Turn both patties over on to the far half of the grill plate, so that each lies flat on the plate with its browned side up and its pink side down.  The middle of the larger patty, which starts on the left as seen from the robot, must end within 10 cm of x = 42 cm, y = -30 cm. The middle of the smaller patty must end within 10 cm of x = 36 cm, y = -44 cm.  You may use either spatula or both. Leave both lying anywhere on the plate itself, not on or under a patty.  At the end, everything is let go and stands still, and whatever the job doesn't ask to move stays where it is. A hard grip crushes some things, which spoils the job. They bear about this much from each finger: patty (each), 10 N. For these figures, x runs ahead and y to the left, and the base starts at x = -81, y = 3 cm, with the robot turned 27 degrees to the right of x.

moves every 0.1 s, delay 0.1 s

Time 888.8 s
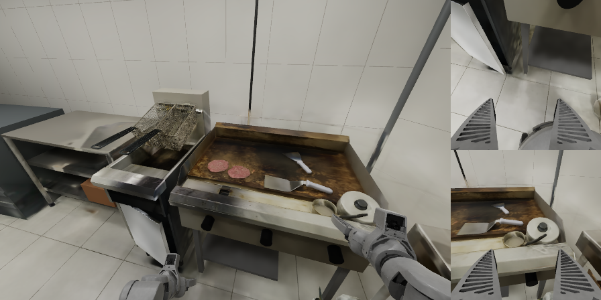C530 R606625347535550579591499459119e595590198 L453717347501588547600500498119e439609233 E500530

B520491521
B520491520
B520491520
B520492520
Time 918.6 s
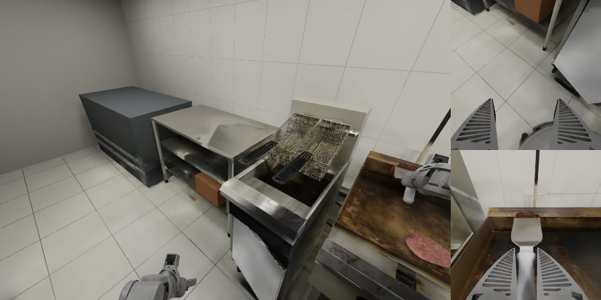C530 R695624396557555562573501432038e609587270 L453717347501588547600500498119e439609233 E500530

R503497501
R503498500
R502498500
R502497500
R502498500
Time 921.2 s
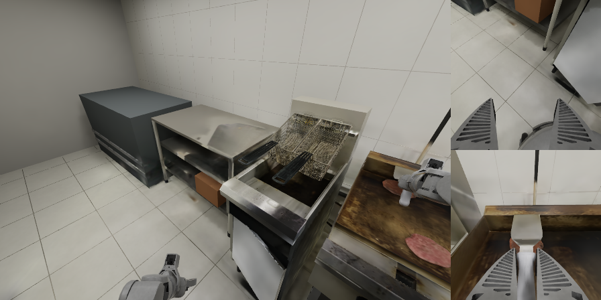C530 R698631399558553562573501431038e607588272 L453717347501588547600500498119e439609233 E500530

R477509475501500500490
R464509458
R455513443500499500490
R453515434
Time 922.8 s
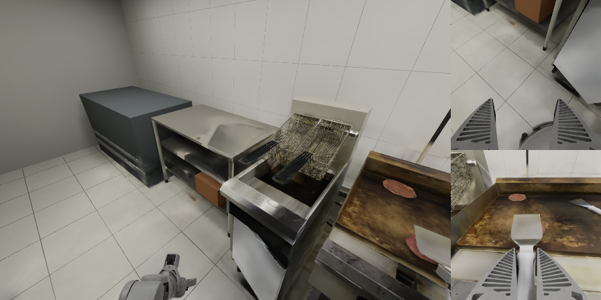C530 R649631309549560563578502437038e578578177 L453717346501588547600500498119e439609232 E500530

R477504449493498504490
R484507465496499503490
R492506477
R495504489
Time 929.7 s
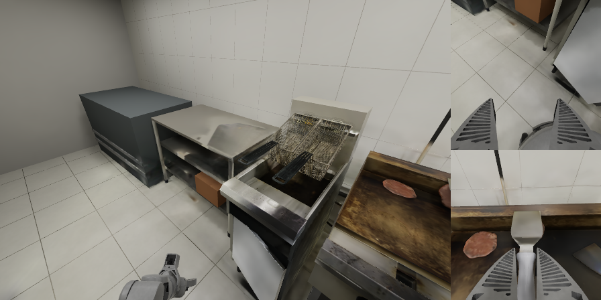C530 R733627370552562558573503431037e624569267 L453717346501588547600500498119e439609232 E500530

R489521490
R489521489
R485516480500498501490
R481511472500496500490
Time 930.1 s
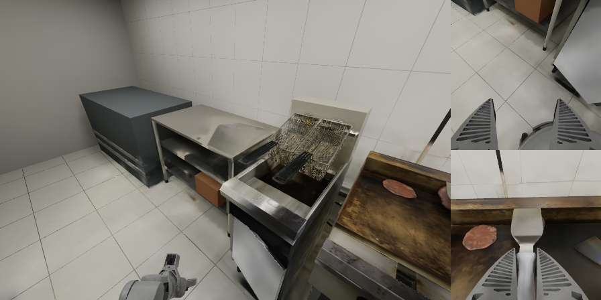C530 R729632366552562559573504432037e624573259 L453717346501588547600500498119e439609232 E500530

R471514459499493499490
R474517466498494500490
R468521458497492500490
R457512464500489500490
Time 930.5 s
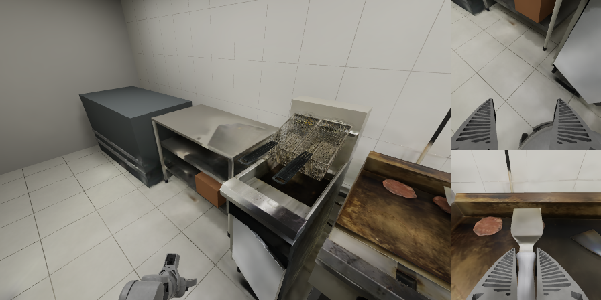C530 R721632356548560564578504438037e624577239 L453717347501588547600500498119e439609232 E500530

R447517465499487499490
R448517483498487500490
R452510500499487500490
R458505514500487500490
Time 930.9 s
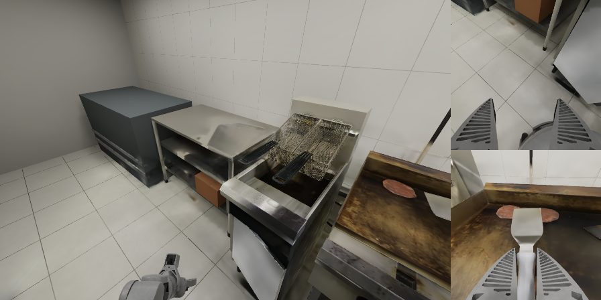C530 R701636348536560572588503453037e621578221 L453717346501588547600500498119e439609232 E500530

R461506520501487500490
R470508520500487500490
R479508517500488500490
R493508510501491499490
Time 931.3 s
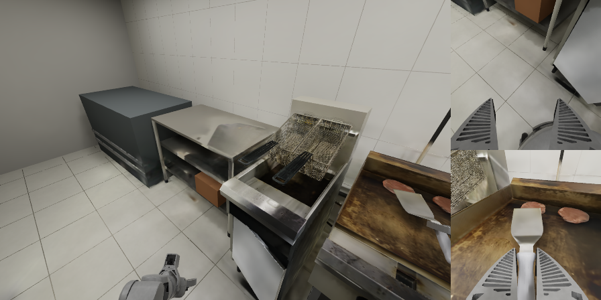C530 R687640355522560577595504470037e621577220 L453717346501588547600500498119e439609232 E500530

R501508505501494499490
R505503501
R503498501
R501498501
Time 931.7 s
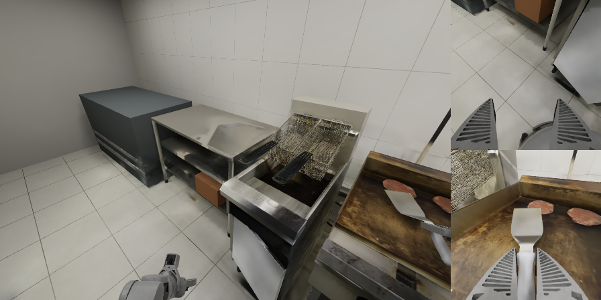C530 R686643357517560579597503477037e622576223 L453717346501588547600500498119e439609232 E500530

hold
hold
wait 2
R501504499
R502508497499500500490
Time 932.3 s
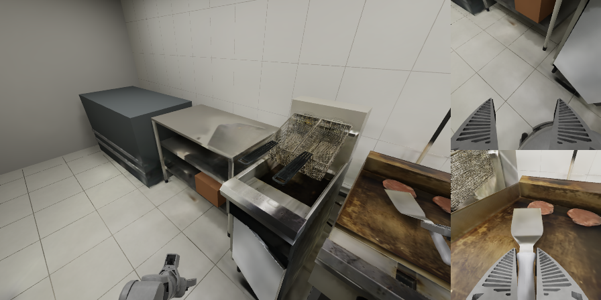C530 R686642357517559579597503477037e622576223 L453717346501588547600500498119e439609232 E500530

R502515496497500500490
R503518496497500501490
R502515496498499501490
R503511497498499500490
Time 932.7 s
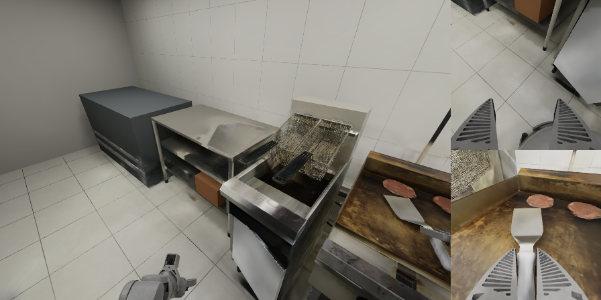C530 R687649356516562577597503477037e622577225 L453717346501588547600500498119e439609232 E500530

R502508499
R501505500
R500503499500500500524
R500503498499500501524
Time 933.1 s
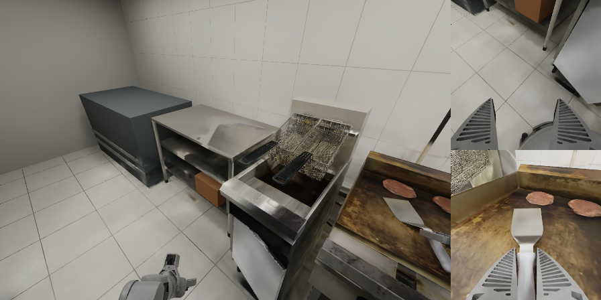C530 R688651355516563576598502478037e623577226 L453717346501588547600500498119e439609232 E500530

R499503498499500501523
R499503498499500500505
R498504498
R498504497
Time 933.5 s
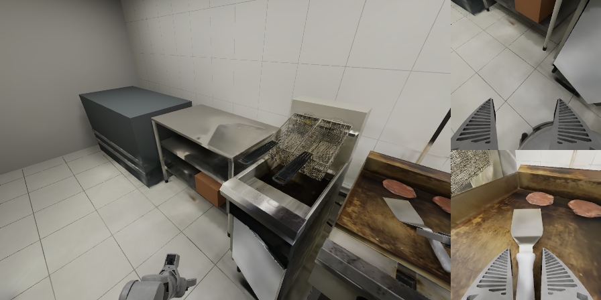C530 R688650356515563576598502478059e623577226 L453717346501588547600500498119e439609232 E500530

R499504497
R500495497
R500486496
R498471490500500501521
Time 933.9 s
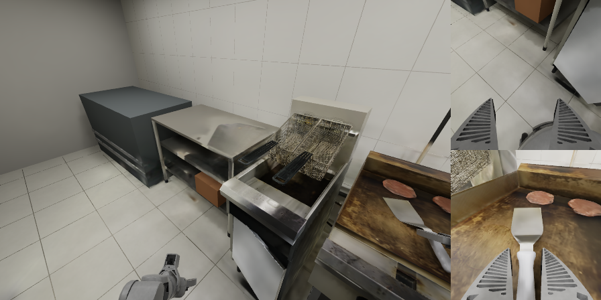C530 R688649355516563576598502478059e623576225 L453717346501588547600500498119e439609232 E500530

R495462482500500501521
R493464472499500500532
R491469466498500501522
R491476466498500501532
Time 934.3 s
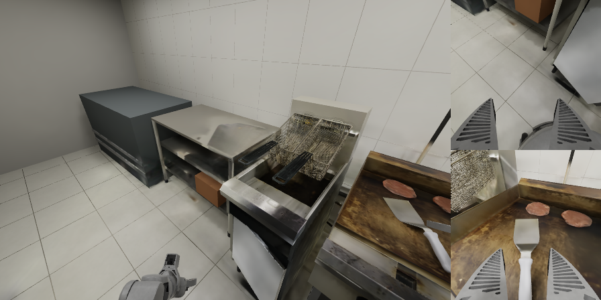C530 R687632349516562577598502478093e624571217 L453717346501588547600500498119e439609232 E500530

R491481470499500501523
R493488478499500501513
R495492485
R496496493
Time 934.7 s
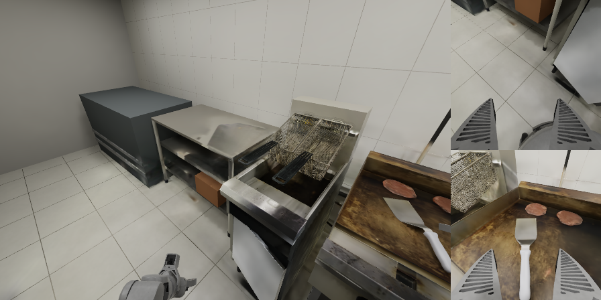C530 R685625339516563576597502477119e622568208 L453717346501588547600500498119e439609232 E500530

R497499497
R498499500
R498498501
R498498501
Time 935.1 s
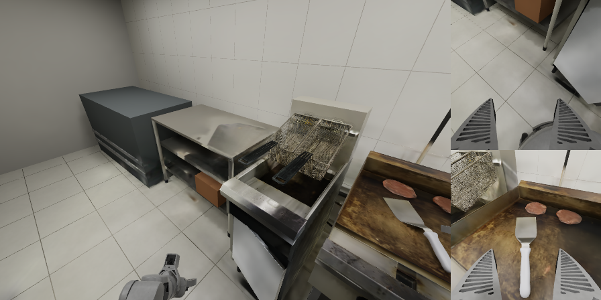C530 R685624338516564575597502477119e622568206 L453717346501588547600500498119e439609232 E500530

R498498501
R499498501
hold
hold
hold
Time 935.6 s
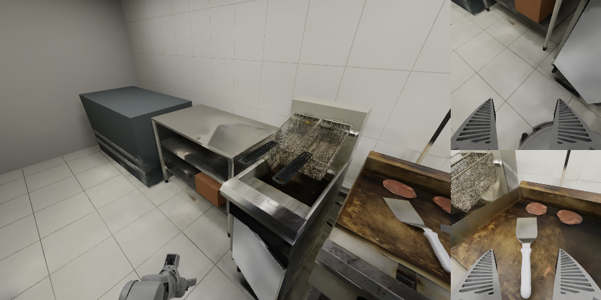C530 R684624338516563576597502478119e622568206 L453717346501588547600500498119e439609232 E500530

hold
hold
hold
hold
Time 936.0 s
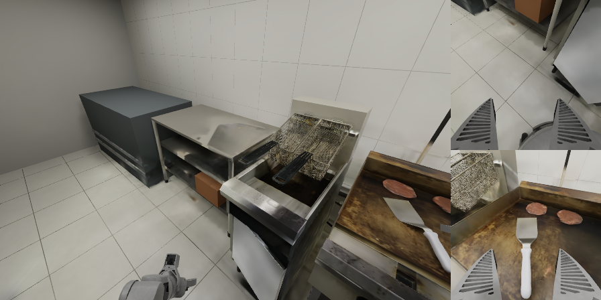C530 R684624338516563576597502478119e622567206 L453717346501588547600500498119e439609232 E500530

hold
hold
hold
hold
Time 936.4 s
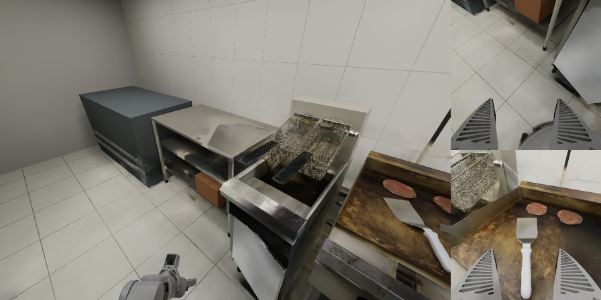C530 R684624338516563576597502478119e622567206 L453717346501588547600500498119e439609232 E500530

hold
hold
hold
hold
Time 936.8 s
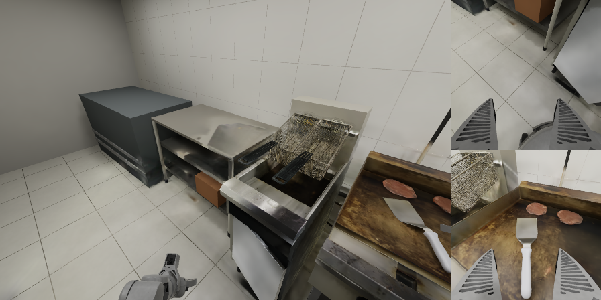C530 R684624338516563576597502478119e622567206 L453717346501588547600500498119e439609232 E500530

done
